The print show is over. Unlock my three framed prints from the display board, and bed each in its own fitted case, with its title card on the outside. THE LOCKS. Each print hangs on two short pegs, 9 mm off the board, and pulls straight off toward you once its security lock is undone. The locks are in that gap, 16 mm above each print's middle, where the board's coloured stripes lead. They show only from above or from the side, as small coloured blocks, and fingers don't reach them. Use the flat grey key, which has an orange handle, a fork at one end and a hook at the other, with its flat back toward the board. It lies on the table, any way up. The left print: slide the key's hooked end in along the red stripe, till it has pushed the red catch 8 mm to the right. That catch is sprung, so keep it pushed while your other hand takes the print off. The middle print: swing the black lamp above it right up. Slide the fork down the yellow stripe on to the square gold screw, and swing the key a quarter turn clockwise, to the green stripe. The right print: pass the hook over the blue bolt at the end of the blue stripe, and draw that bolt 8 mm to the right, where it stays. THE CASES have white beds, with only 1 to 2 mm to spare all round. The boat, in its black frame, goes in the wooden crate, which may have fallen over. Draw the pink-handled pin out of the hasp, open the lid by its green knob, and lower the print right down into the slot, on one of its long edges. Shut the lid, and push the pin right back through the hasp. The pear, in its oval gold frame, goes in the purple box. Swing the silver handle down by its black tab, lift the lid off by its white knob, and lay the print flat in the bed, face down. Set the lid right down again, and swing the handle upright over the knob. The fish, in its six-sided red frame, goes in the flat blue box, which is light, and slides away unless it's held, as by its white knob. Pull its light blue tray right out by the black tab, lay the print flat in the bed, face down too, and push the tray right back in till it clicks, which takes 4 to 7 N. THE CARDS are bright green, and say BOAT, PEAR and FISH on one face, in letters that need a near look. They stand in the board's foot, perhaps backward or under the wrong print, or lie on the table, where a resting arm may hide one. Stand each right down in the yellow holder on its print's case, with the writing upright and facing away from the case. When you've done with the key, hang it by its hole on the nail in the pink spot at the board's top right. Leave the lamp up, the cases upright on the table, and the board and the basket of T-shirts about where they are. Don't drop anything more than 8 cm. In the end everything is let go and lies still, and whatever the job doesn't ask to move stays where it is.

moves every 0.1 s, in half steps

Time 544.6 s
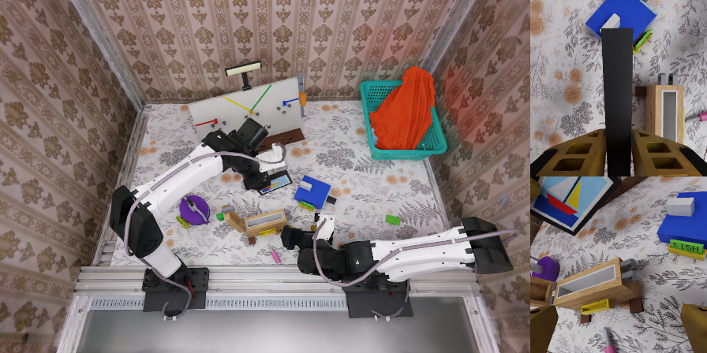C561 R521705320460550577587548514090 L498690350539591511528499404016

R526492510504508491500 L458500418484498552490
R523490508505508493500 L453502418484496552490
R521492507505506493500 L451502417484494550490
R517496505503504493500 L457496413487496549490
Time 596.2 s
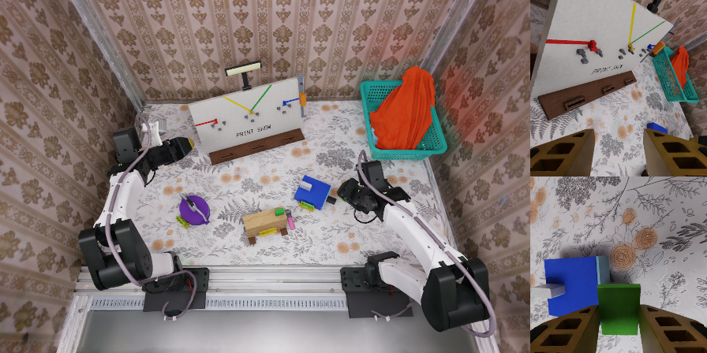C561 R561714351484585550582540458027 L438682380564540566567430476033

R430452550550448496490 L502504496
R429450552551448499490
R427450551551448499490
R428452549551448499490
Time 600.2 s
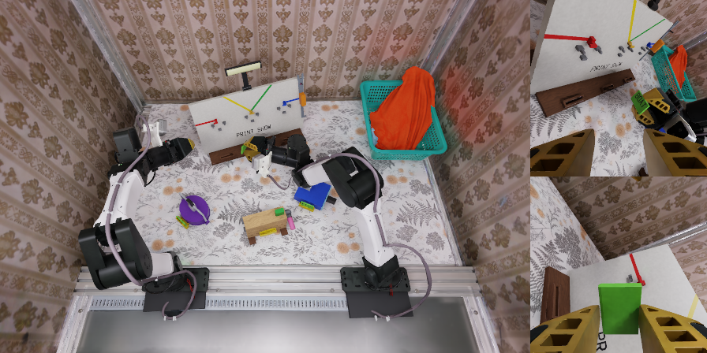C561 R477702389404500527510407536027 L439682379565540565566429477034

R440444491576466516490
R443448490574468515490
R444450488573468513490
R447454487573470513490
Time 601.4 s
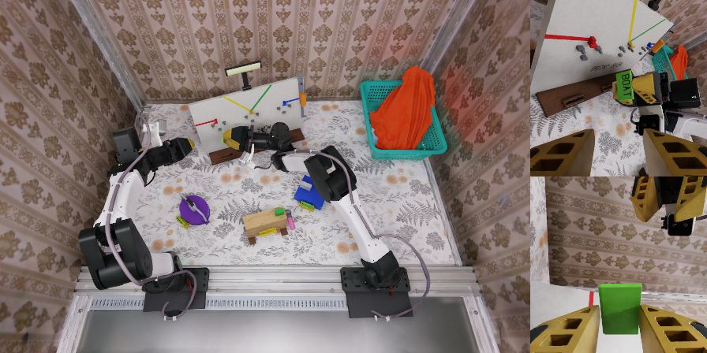C561 R461696395401484498516404479027 L438682379565540565567429477034

R476490485529484504490
R476492485527484503490
R480496485523484502490
R486500483517486501490
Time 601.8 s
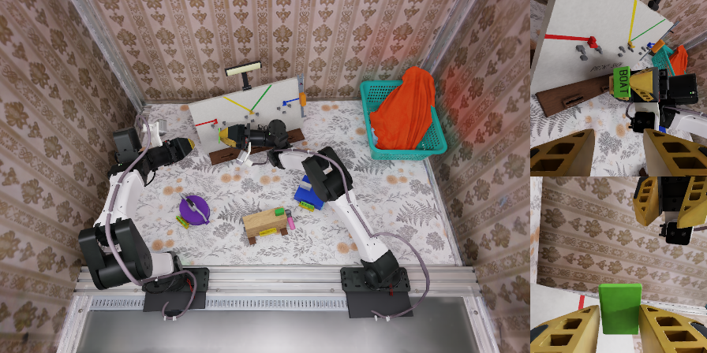C561 R458695396402483493518406470027 L438682379565540565567429477034

R491500481513488499490
R493500482511490500490
R495498482509490500490
R495496482508490501490
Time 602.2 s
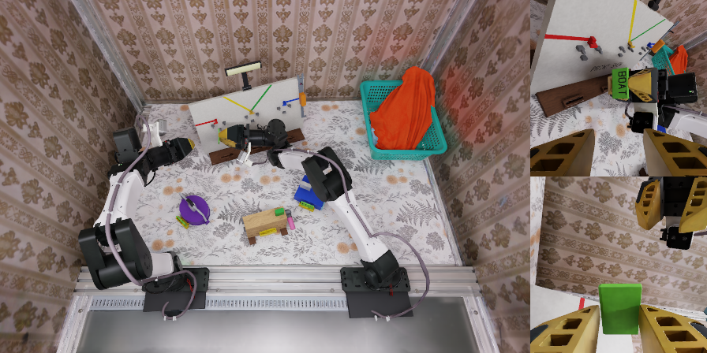C561 R457695395402484491518407468027 L438682379565540565567429477034

R496496485508492501490
R496498489505494502490
R499498493
R501496498
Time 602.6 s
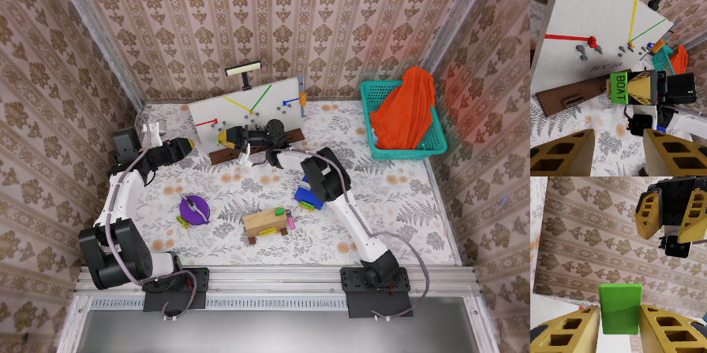C561 R457696393402485488519407468027 L438682379565540565567429477034

R503494499
R502490501
R502492501
R502494501
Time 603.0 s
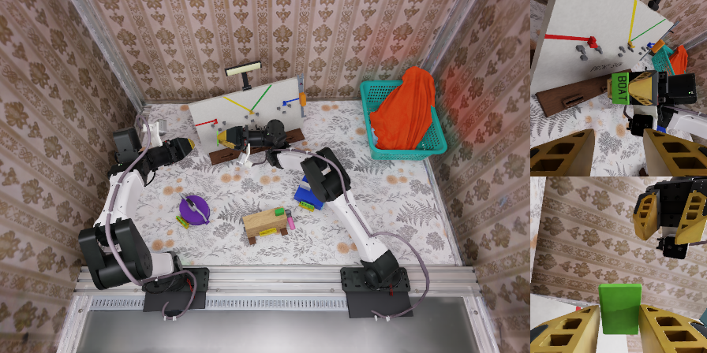C561 R457695393402484487520408466027 L438682379565540565567429477034

R501498503
R501498503
hold
hold
hold
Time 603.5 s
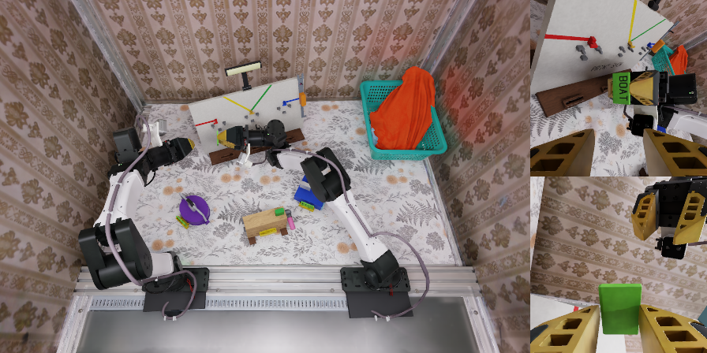C561 R457695393402483487520408466027 L438682379565540565567429477034

R513504475489498491490 L512500488503512508528
R524508447479492484490 L525502474504526515528
R526504441477492483490 L528502471504528515515
R528468427480488485490 L535508461502534516500
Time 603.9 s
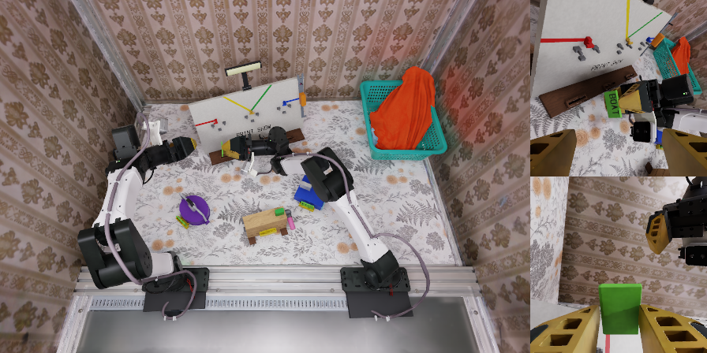C561 R460704388401490487512403478027 L439681378565543562570434472061

R528444418482486486490 L543514451501540518500
R524446421484486486490 L545512452500538515500
R526458417481484483490 L548512447500542515500
R530478413474484480490 L549512443499544517500
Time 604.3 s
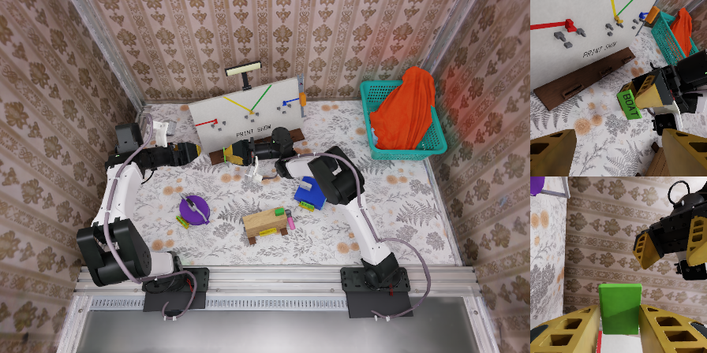C561 R464699377402495483507401486027 L443682374569549553571442460061

R530490423474486480490 L545510448499540513500
R530488417473484477490 L546510446498542514500
R533486412471484476490 L544514441497542516500
R530486417474484480490 L541512448498538514500
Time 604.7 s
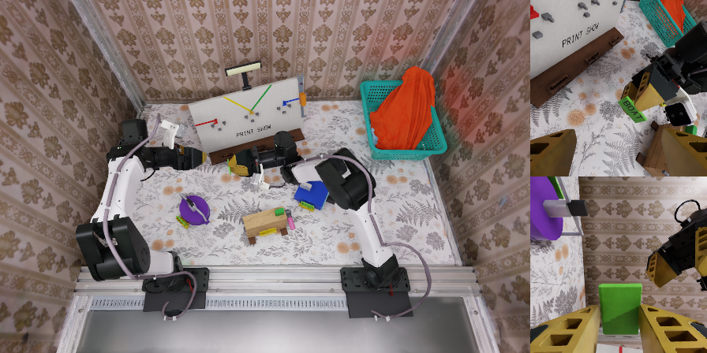C561 R468700367402503478497400500027 L448682369573554541568449447061

R533484412476482481490 L539514443497538516500
R535490406473482477490 L539516443496540518500
R536496413474484480490 L534514447495536515500
R537492407474482480490 L535514446496536518500
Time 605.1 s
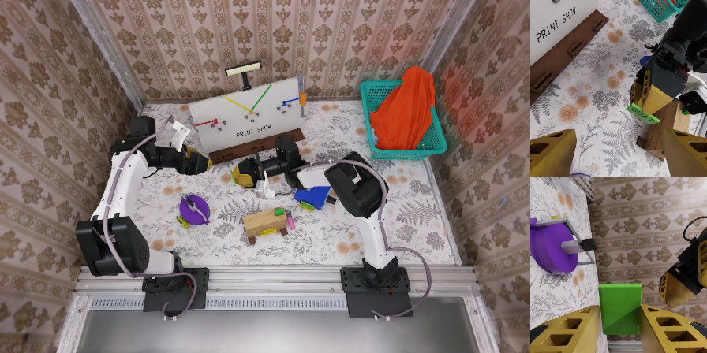C561 R471700357404509473488401512027 L453682365574560531562457435061

R541494402472482479490 L535516441496538520500
R540496410474482480490 L531514444495534517500
R530490432484486486490 L532514442496538520500
R519490456490488493490 L535516437495542522500
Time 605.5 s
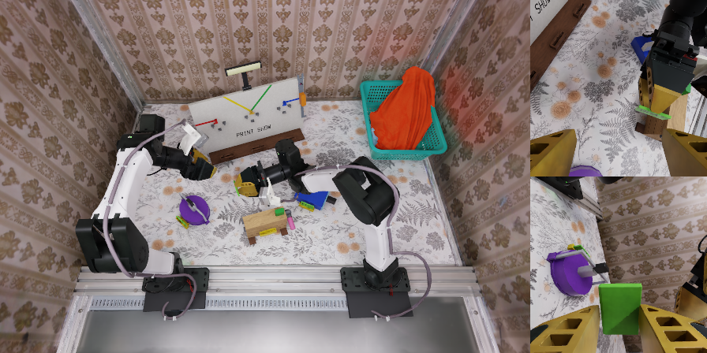C561 R474700348406513468479404521027 L457682360572567520555464424061

R519494467493490495490 L542514431495548526500
R516494468495492496490 L541516428495548526500
R516492468496492498490 L535516426494548528500
R516488470498492499490 L531516426493548530500
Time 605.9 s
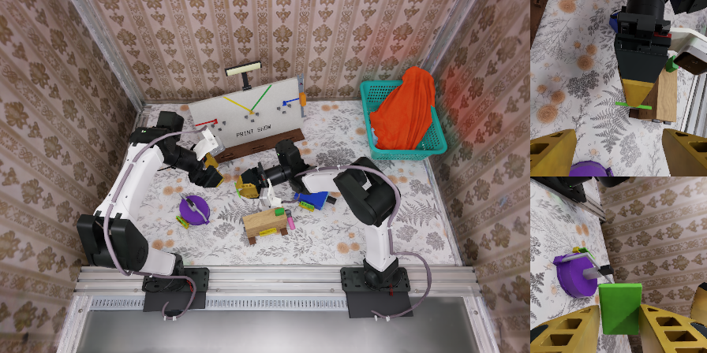C561 R475701347407514467477405523027 L465683353566575507540473412061

R513486475500492500490 L520514441492534523500
R507486484501494503490 L514526454491522516500
R504494491 L512534464490510509500
R502502495 L515538467489506506500
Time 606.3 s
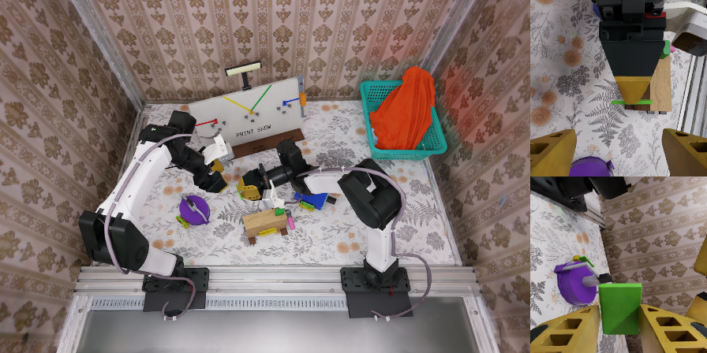C561 R477699344408514464477405522027 L468684350560580500532476409061

L513536471488504503500
L512528479491502500500
L514526482494502499500
L515528480493502501500
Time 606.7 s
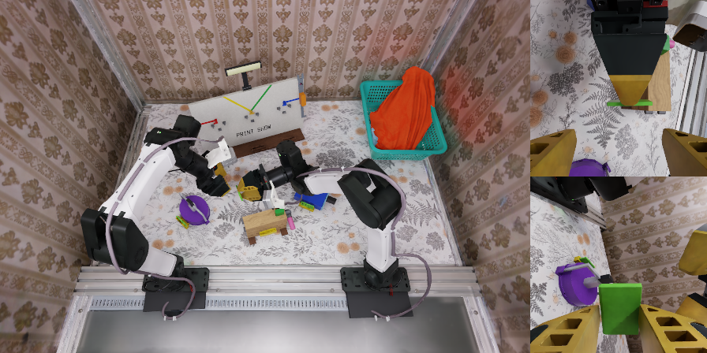C561 R477699344408514464477405522027 L469687348559580498532475409061

L518528479493502501500
L514526482494500499500
L514526482494500499500
L510520483494500499500
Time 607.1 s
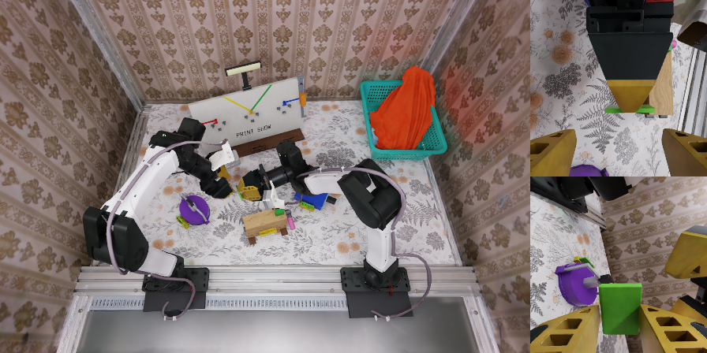C561 R477699344408514464477405522027 L471690348559580498532474409061

L508514482494502499500
L505512483494502499500
L504512480493502501500
L504512480493502501500
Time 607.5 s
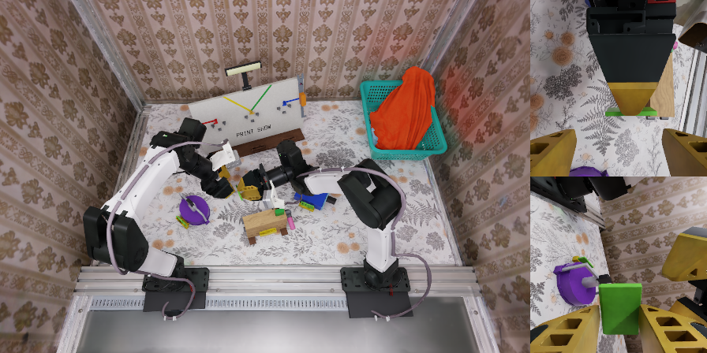C561 R477699344408513464478405522027 L471690348559580498531474409061

L504512480493502501500
L504510482494500499500
L501504487
L501500492
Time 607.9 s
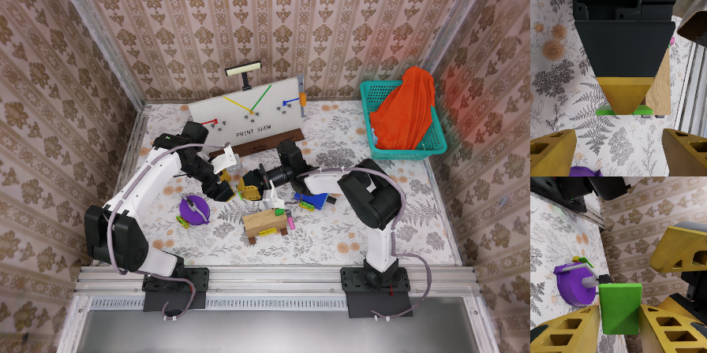C561 R477699344408513464478405522027 L471692346559581495532471410061

L502494496
L502494496
L501494498
L501494498
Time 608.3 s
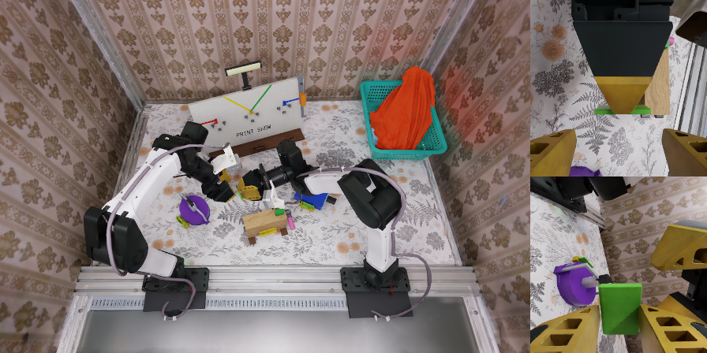C561 R477699344408513464478405522027 L471692346559581496532472409061

L503496499
hold
hold
L510506498500500500500
L516512498
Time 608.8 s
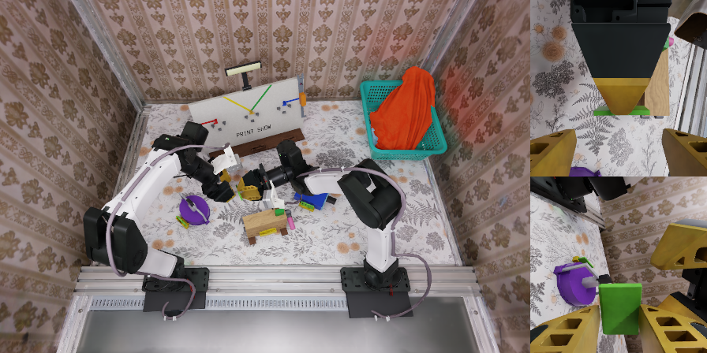C561 R477699344408513464478405522027 L472692346559581495531472409061

L518514499499500502500
L514514504
L510514507
L508518506
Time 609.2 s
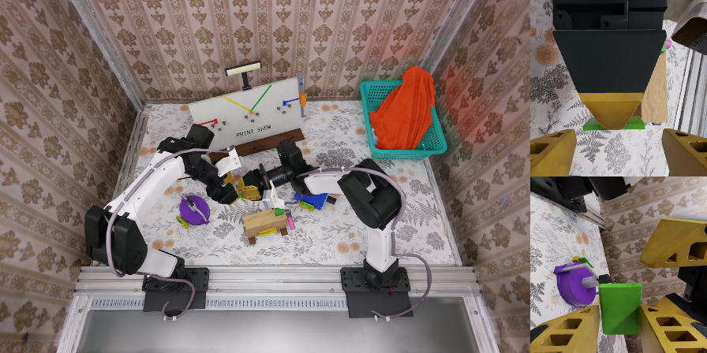C561 R477699344408513464478405522027 L475694345559580495531471409061

L508518506
L508520508
L505518509
L503514508
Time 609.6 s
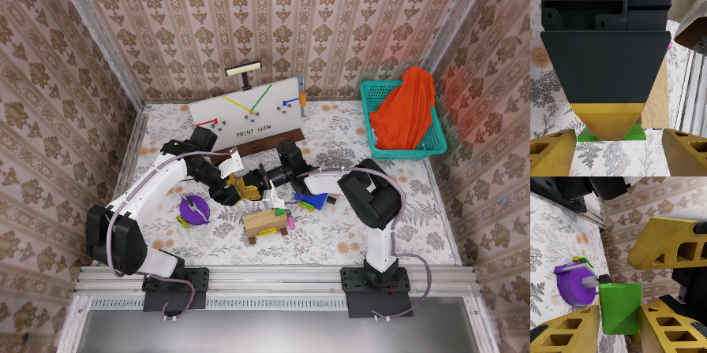C561 R477699344408513464478405522027 L476696345560580495531471409061

L499510508
L499510508
L497510507
L497510507
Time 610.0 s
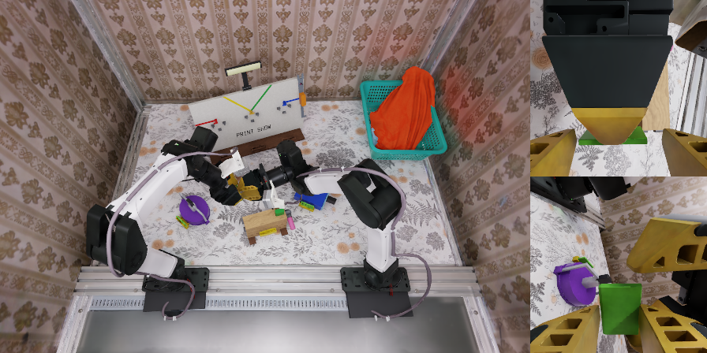C561 R477699344408513464478405522027 L477696345560580495531472409061

L496510505
L496510505
L497508503
L499506502
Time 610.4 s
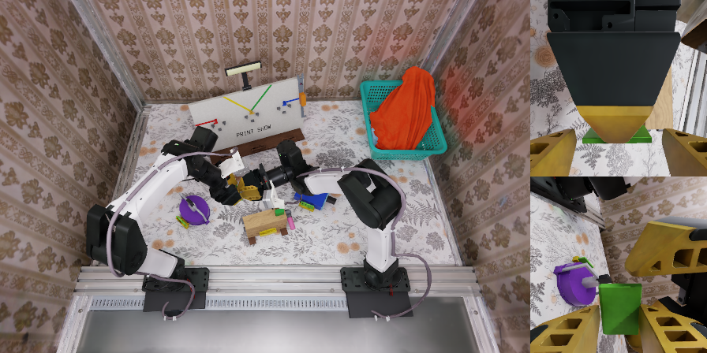C561 R477699344408513464478405522027 L476696345559581496532473409061

L499506502
L500504500
hold
hold
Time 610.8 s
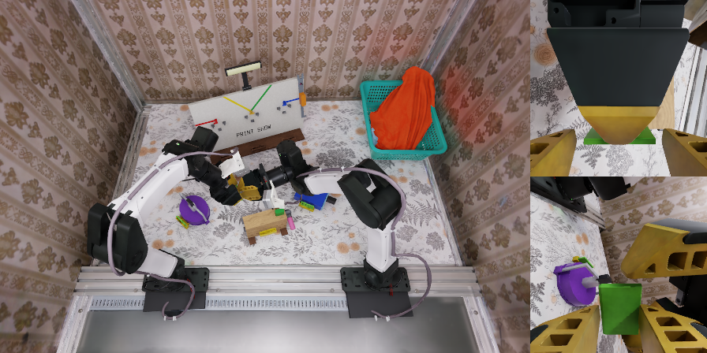C561 R477699344408513464478405522027 L476697346558581496532472409061

hold
L500500500498500499477
L500500500498500499477
L500500500500500500487
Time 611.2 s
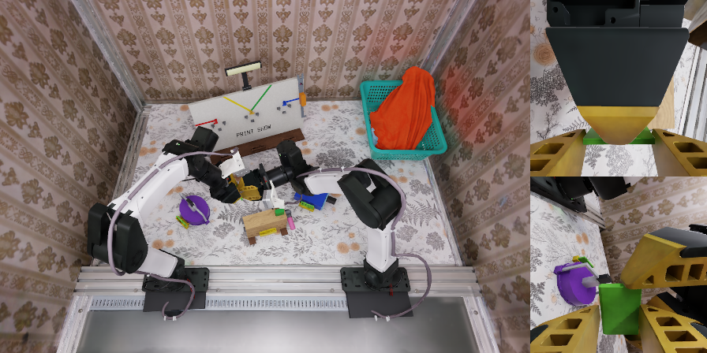C561 R477699344408513464478405522027 L476697346558581495532472409045

L500498500500500500494
L500498500500500500494
L500498500500500500494
L500498500500500500504
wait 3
R502502501501500498516
R504502502500500500516
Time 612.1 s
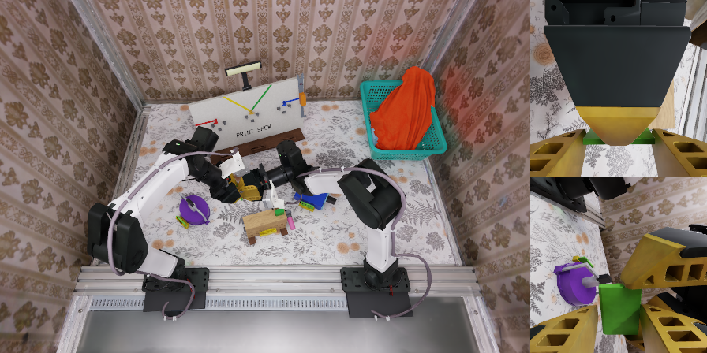C561 R477699344408513464478405522035 L476697346558581495532472409045

R503502503500500500512
R505500504
R533496515
R561494525
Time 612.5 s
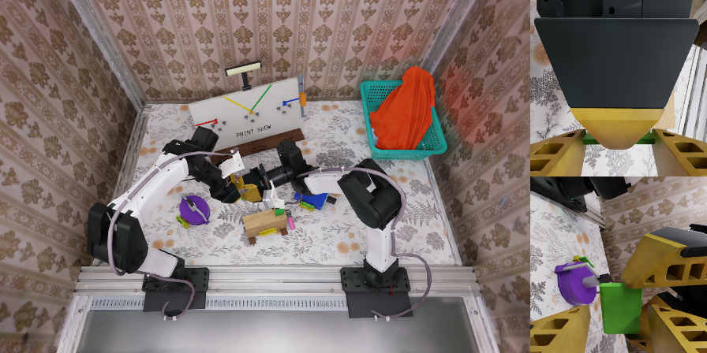C561 R478699345408514464477405522041 L476697346558581495532472409045

R574490526
R551488542500506504500 L507494494500486504500
R517484551502510510500 L514490489503474508500
R499482546503510512500 L515488487504472511500
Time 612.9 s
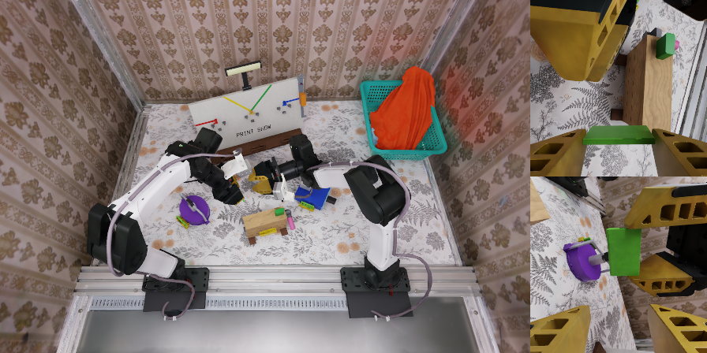C561 R485701353406514470478406525041 L478697344556583496537471412045

R486492562502514514500 L512484488509464510500
R480496581502522514500 L510484493509458510500
R480488585506524516500 L507490494509460510500
R479480598508528517500 L508490497508456512500
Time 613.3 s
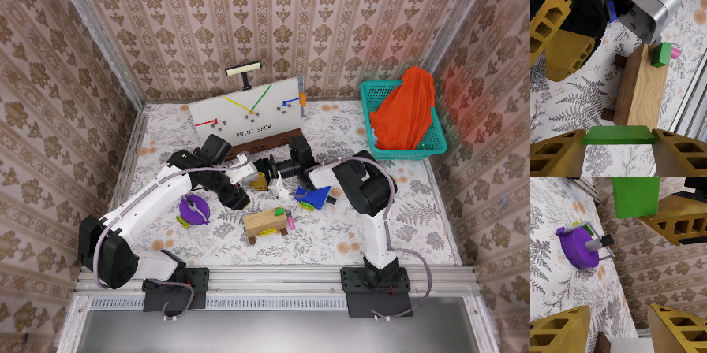C561 R482706360403510477483406530041 L481695340550586505551475418045

R477474606509530519500 L507492499510452513500
R479474596510528517500 L506492501510456511500
R490476568510522513500 L506494501512450512500
R497472542509514510500 L506494501514444513500
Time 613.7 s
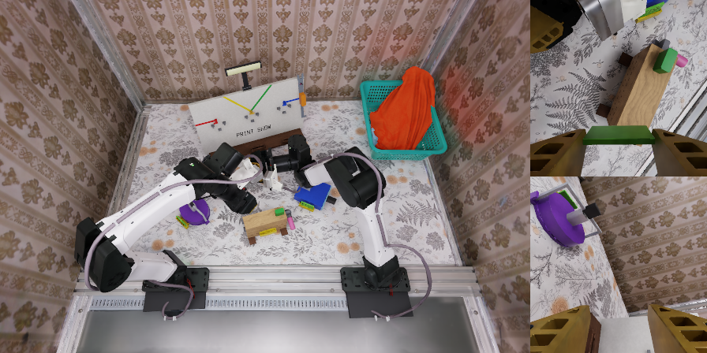C561 R479707370401506486490405531041 L484695337540590514567481428045

R500468530509510509500 L512494497515440515490
R500472529508508508500 L512494497518436514490
R501476527508506508500 L510492502518434514504
R500476524508506506500 L509494504517432516500
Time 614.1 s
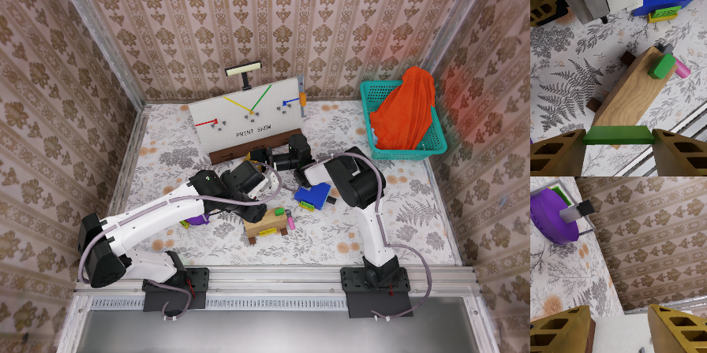C561 R479705371401504488492405529041 L488696332528593525582490444045

R501480522507506505500 L507498505513430519500
R501490513 L503504499513430521490
R501496507 L497506497514432522490
L494506493514432522504
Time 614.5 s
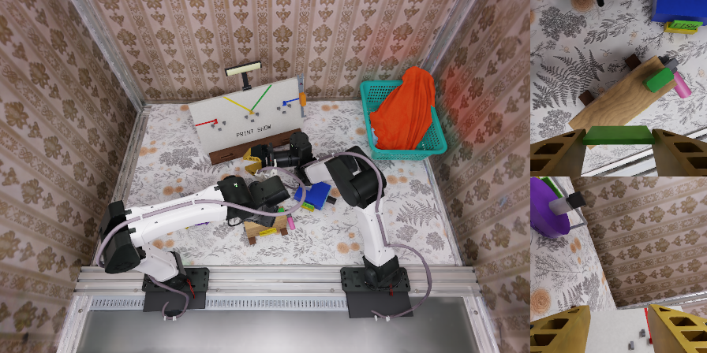C561 R479703373401503490495404527041 L494698329512594532595499469045

L492508492514434522500
L491510491515434524500
L489516491515436524500
L488518488515438526500
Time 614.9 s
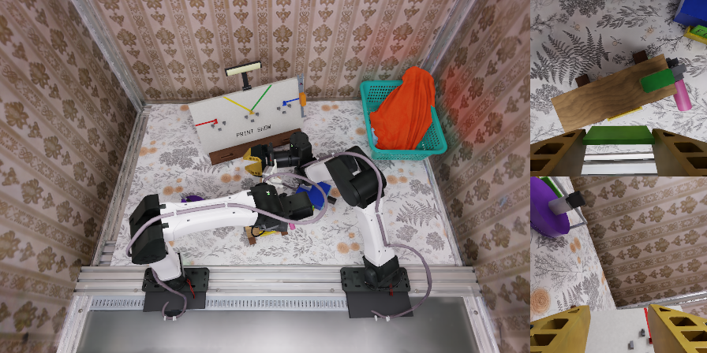C561 R479703374401503490495404527041 L499702325494594535600508496045

L486520487516438529500
L484518486516440529500
L477510492514456524500
L465508500513472519500
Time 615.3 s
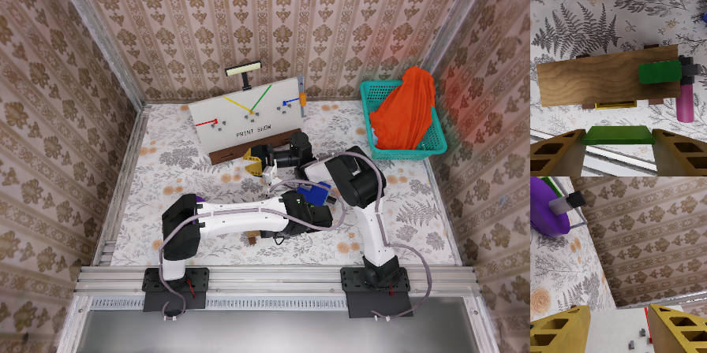C561 R479703374401503490495404527041 L502707322478592532596516521045

L462506507511486516500
L465510511511492516490
L467510510508496517490
L467516510508498517504
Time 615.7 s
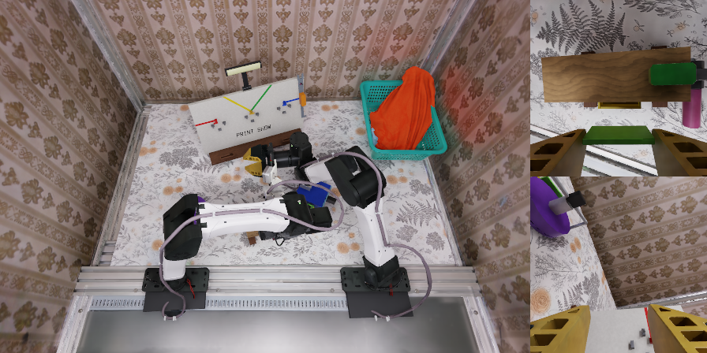C561 R479703374401503490495404527041 L501707322476592532595516526045

L471518511509500515500
L473522512509500515500
L478524514510500513500
L482522516509500510500
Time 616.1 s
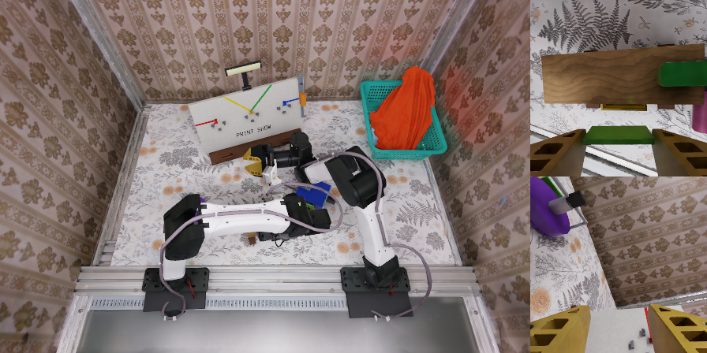C561 R479703374401503490495404527041 L500710321474591532595518527045

L480518515509502510500
L480512515509502510500
L481508513509502510500
L480504515509502510500
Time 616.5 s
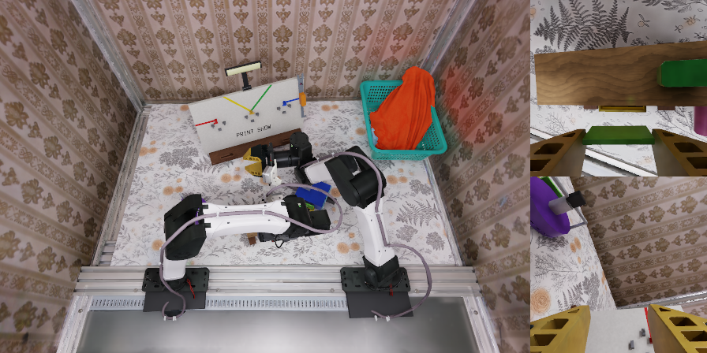C561 R479703374401503490495404527041 L500711321475591532595517527045

L480504515509502510500
L478504514508502512500
L482504512509500510500
L487502510505500509500
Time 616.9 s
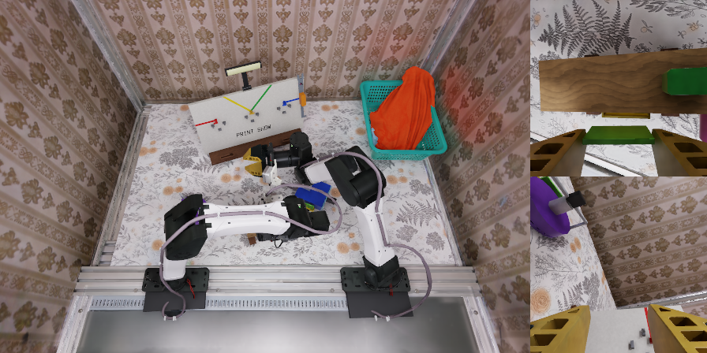C561 R479703374401503490495404527041 L499712322472590535595519527045

L489502504504500506500
L490500502
L494498499
L496498498
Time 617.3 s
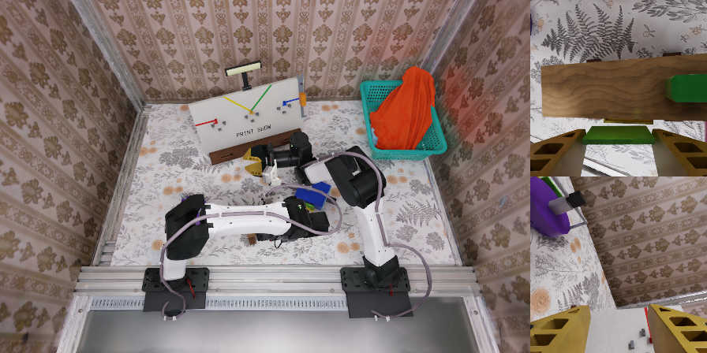C561 R479703374401503490495404527041 L498712323471589536594520527045

L496498498
L496498498
L496498498
L497498497
L497498497
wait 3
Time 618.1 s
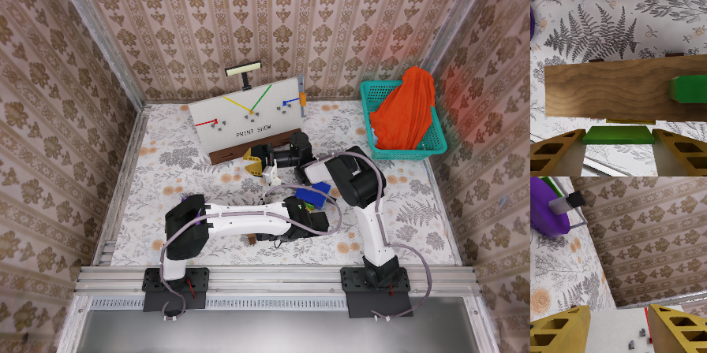C561 R479703374401503490495404527041 L498712323470588536594521527045

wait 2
L503506499
L503516497503498499500
L503522497
L505530498
L509532500
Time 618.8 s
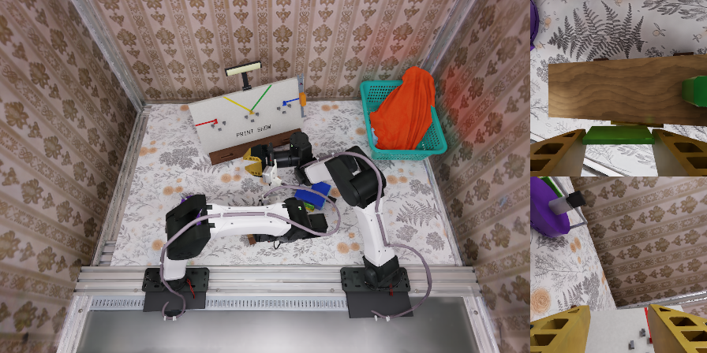C561 R479703374401503490495404527041 L496714323467588535593523528045

L515534500502500495500
L518532504503502493500
L522530505504502491500
L522524505504502491500
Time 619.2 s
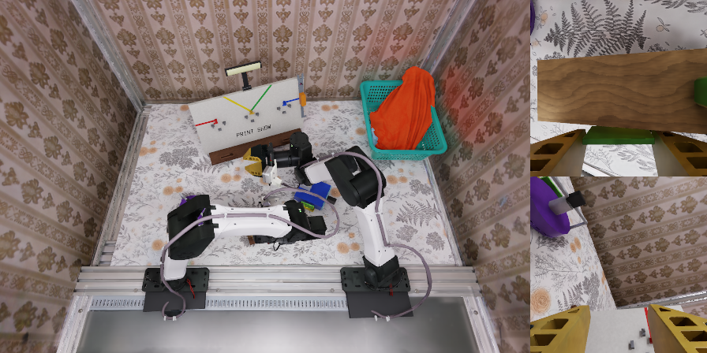C561 R479703374401503490495404527041 L496717322467588535593523529045

L523522508503502493500
L522522510503502493500
L525522509503502493500
L526518510503502493500
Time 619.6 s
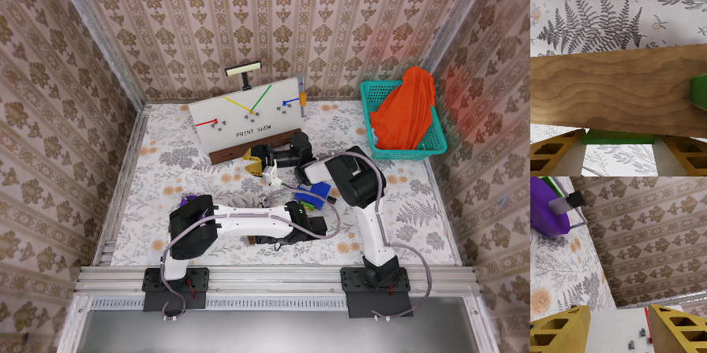C561 R479703374401503490495404527041 L496719323467588535593523529045

L525514509502502495500
L523510508503502493500
L523506508503502493500
L525504509504502491500
